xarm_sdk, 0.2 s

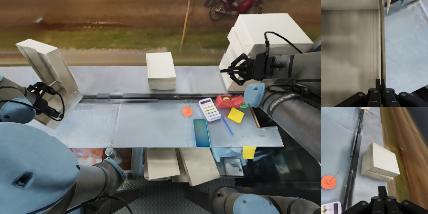R 524 -280 290, 46 71 -54, 76 0 65, 0. L 396 512 121, 13 -6 -99, -43 -90 0, 2. Camera 89 -3 737, 49 1 -87, 0 -100 -1
right.set_servo_cartesian([523.9, -280.4, 290.3, 129.7, -32.9, 122.8])
right.set_gripper_position(2)
left.set_servo_cartesian([396.1, 512.1, 120.8, -180.0, -8.3, -25.3])
left.set_gripper_position(24)

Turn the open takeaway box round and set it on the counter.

right.set_servo_cartesian([523.9, -280.4, 290.4, 129.7, -32.9, 122.8])
right.set_gripper_position(4)
left.set_servo_cartesian([386.5, 547.5, 104.5, -179.9, -8.3, -11.5])
left.set_gripper_position(0)
